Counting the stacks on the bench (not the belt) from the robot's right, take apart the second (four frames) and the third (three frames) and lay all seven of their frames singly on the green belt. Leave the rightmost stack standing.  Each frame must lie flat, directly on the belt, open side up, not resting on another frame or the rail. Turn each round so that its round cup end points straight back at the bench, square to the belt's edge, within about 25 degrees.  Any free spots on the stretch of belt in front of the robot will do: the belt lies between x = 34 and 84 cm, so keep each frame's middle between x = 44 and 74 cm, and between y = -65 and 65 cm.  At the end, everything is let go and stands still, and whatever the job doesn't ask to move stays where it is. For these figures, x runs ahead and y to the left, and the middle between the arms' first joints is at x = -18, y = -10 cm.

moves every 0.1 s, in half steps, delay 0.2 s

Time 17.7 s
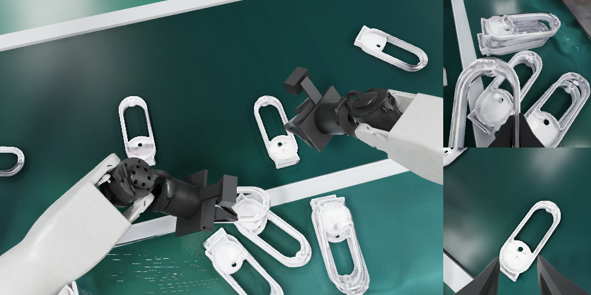C565 R534722368448577536558501581036e643651281 L507718319576565497496500400005e396688236

R504502468503454503500 L452508526501462490495e500528432
R502498478503464503500 L464508519500472494495e503524449
R498498468503450503500 L452502531503458490495
R498498477502464501500 L462506519502468494495
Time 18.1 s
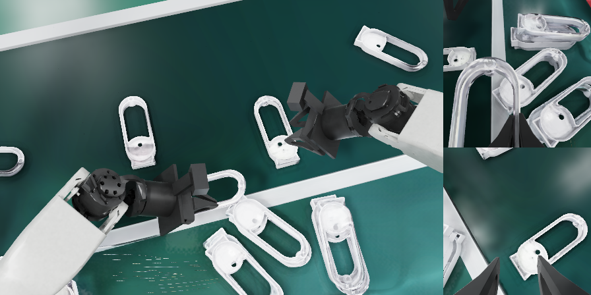C565 R533722360436574519529501596036e645648281 L497718325579560516520500402005e394691226

R494496469502452501500 L449508521500462492495
R492498477499466502500 L462506517500472494495
R482498466501450502500e478518519 L440504530501458496495
R477498446501430502500e466524528 L421502539500446500495
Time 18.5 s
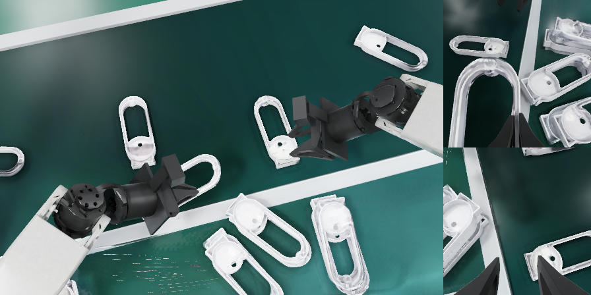C565 R533721353432573498498501600036e644647282 L488718331575555537544500410005e395695216

R471504430501416498500 L398502547498434501495
R463504428501416496500 L400510540493436502495
R456496434507414496500 L403514538491436504495
R451492435509414496500 L403516538486436505495
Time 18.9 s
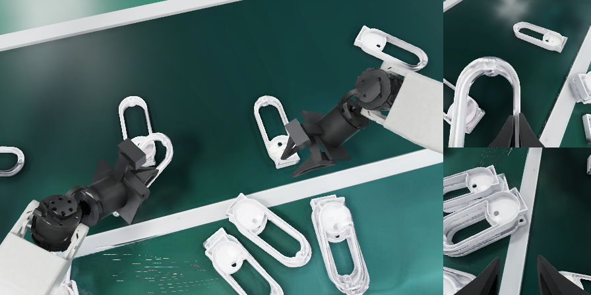C565 R531722341442574465450502587036e637650288 L468718341553556563576501435005e400700207

R447492434511414497500e426526551 L396530540480434505495
R444494429513414497500e424524550 L395544542479434503495
R441500420515412498500 L387570544473434499495e545514547
R441498418517412498500 L389584543472436497495e510494563
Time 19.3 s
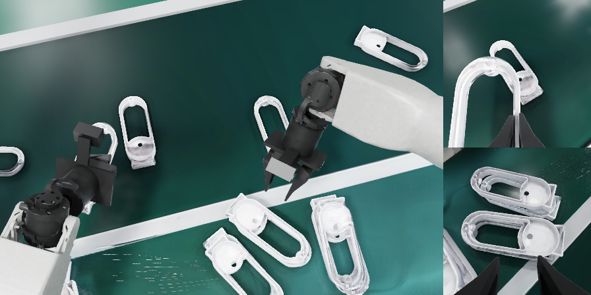C565 R524722328474579444409501542036e625654298 L445722349517565574597502476005e412708205

R437492425520412503500 L396584539475448500495
R437492425521412506500e420484553 L396580539481452501495
R438498430521418508500e424476550 L446570525488472497495e506494539
R441500434522418510500e424478546 L499562512495490497495e474486520
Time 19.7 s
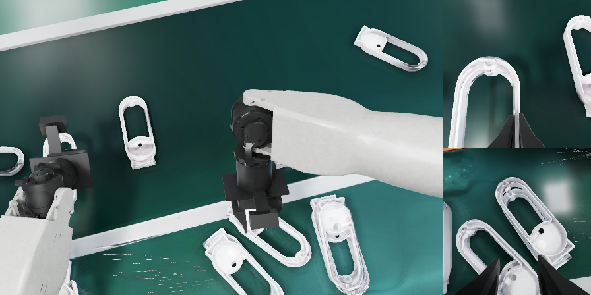C565 R515723312510585449402501482036e611657306 L423738355488577562599501517005e419709214

R447500451518436511500 L497542503
R457506459510456509500 L467522506501494504495
R481512478505476505500e473486516 L480510505
R495514488502488501500e484478514 L495504505e465484507
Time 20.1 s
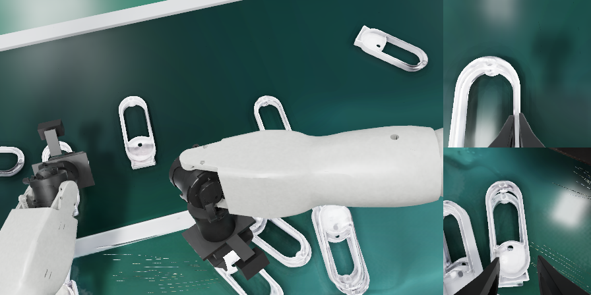C565 R505723300525592469422500437036e599654314 L422750357486581558597499525005e419708218

L498500506501500502518e467484506
R491490512 L490494506501500502518
R495496505 L482490506501498502515
hold
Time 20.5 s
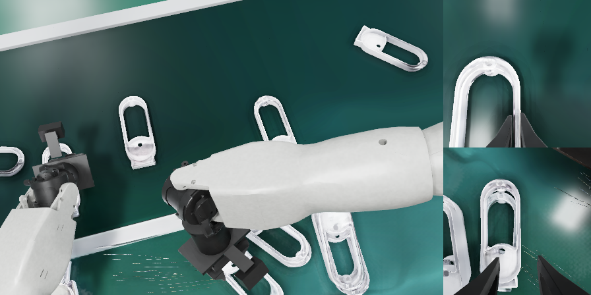C565 R504726297527592472427500432036e596652315 L421752358486580558597499525014e415706219

hold
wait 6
R512522487 L500488500500500500505
R524544473 L500478500502500501505
R534570459498498499500 L501442496506500502507
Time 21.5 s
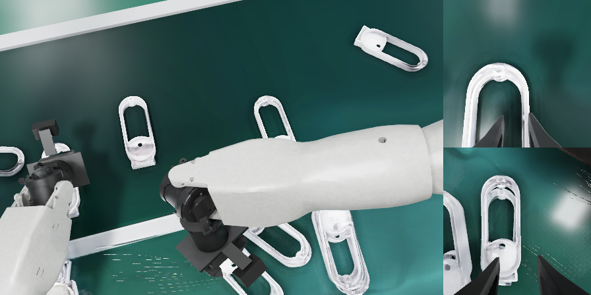C565 R504726298526593473427501431036e596653315 L420751358485580558597500525023e415706219

R542584453 L505412491510500503505e464486486
R532580467 L504394485519500505508e452482471
R520568479 L497396479525500507506
R510546492 L497428479519500505500
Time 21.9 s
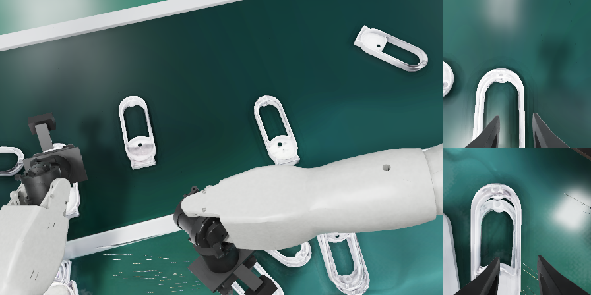C565 R509738292527593475429501430036e599659311 L421739357484577562597500525031e412705217

R502526501e505524483 L503466480512500503500
R498510499499500502465e503516488 L501490488
R501506498499500502465 L502500492e487494494
R505504495498500499479 Le488492499
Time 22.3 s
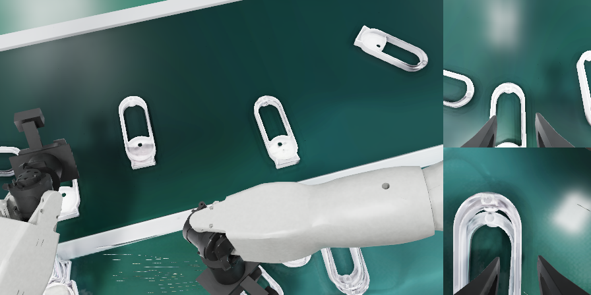C565 R511746290527593474429501430029e600665307 L420725354481568570597500525035e407704212

R502500499498502499495
R501500498498502499495 L498494501
R500500500500500500495 L498494501
R497494495
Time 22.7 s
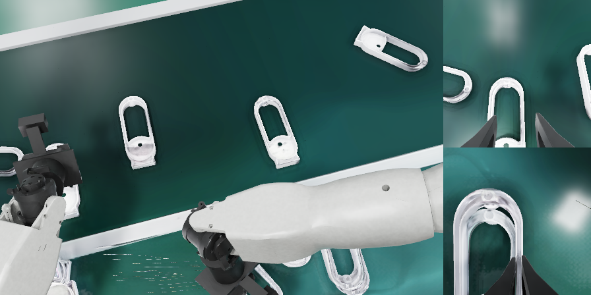C565 R510747290526593474429501430006e600666307 L421727353481569570597501525035e405703211

R492488492
R487468486
R481448485
R480432489 Le481488503
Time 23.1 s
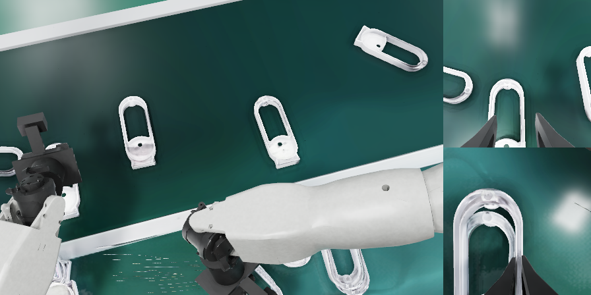C565 R511746289527593473428501430006e600665307 L421727353481569570597501525035e405703211

R483424495 Le478486504
R491438502 L496496501
R495456503
R499478504 L506504500
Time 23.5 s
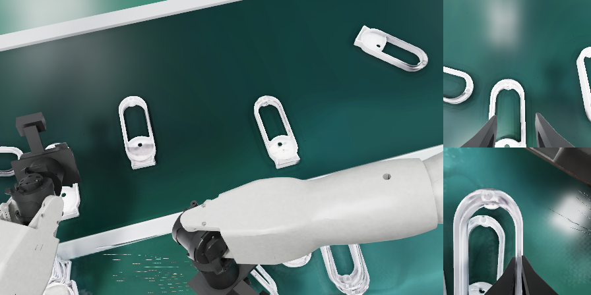C565 R508734286527592473429500430006e599661310 L420726353481568570597500525035e403702211

R501492504 L506504500
hold
hold
hold
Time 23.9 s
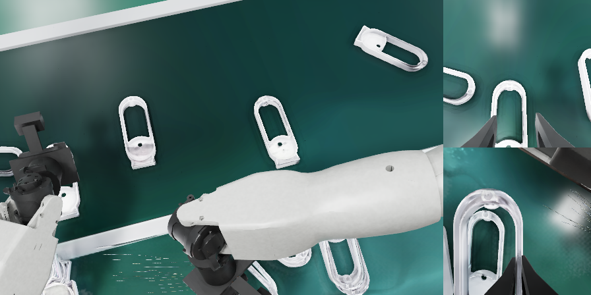C565 R507730287526593474429500430006e598658311 L420726353481568571597501526035e403701211

hold
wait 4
R503478503500504500495 L500472500
R507454506498508499495 L502444499500502500500
R525456530499524498495 L519444497502512499500
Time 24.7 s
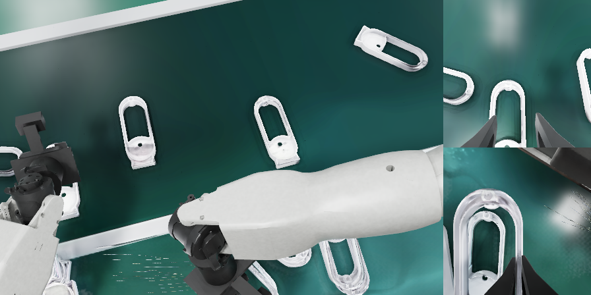C565 R507729286527593473428500430006e599658311 L421726353481568570597500526035e402701211

R537468554501538498495 L522456496504518501500
R570490579495562495495e595460472 L536484483501532502500e433454488
R590500597491580494495e614462454 L550498476503542503500e417440484
R604502615491594495495e624464438 L560500470504550501500e411430484
